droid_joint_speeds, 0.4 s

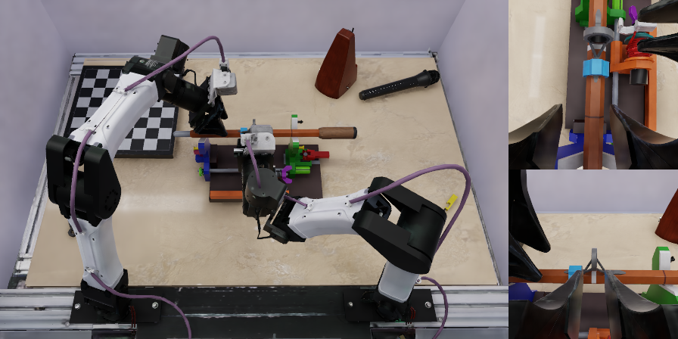R joints 62 99 46 61 60 -5, 331 -8 198, 100 2 5, 2 -100 -1, 22. L joints -18 113 101 -55 49 57, 386 64 172, 2 -80 -60, -100 -6 4, 45. Camera -165 -13 957, 48 1 -88, 0 -100 -1

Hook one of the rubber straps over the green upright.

[0.01, 0.01, 0.01, 0.01, 0.02, -0.01, 0.75, 0.21, -0.21, -0.22, 0.07, -0.19, -0.24, 0.47]
